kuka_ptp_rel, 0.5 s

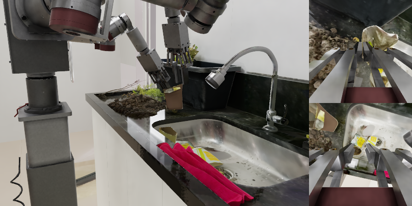R joints -14 69 50 -92 63 123 54, 403 -192 182, 20 6 -98, 24 -97 -1, 28. L joints 3 108 0 -63 -54 92 -121, 461 21 102, 55 3 -83, 33 -92 19, 3. Camera -83 -1011 326, 41 88 -24, 91 -42 0

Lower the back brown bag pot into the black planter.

R: GRIP(28.5)
L: PTP_REL {A1 -6.74, A2 0.39, A3 -1.14, A4 1.80, A5 -4.14, A6 0.35, A7 7.60}
L: GRIP(0.3)
